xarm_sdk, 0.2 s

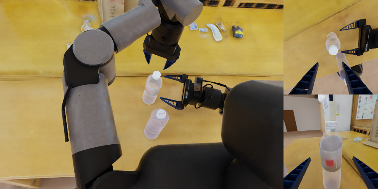R 423 -13 144, 26 96 -1, 96 -26 1, 100. L 437 47 297, 0 0 -100, -39 -92 0, 54. Camera 0 206 958, 43 -13 -89, -6 -99 12
right.set_servo_cartesian([423.3, -13.1, 143.7, 141.1, -89.2, 113.6])
right.set_gripper_position(844)
left.set_servo_cartesian([436.5, 47.3, 297.1, 179.9, 0.0, -22.8])
left.set_gripper_position(456)

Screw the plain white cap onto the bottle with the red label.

right.set_servo_cartesian([418.2, -30.8, 164.3, 117.1, -89.5, 137.8])
right.set_gripper_position(848)
left.set_servo_cartesian([436.2, 59.8, 309.1, 179.9, 0.0, -22.8])
left.set_gripper_position(452)
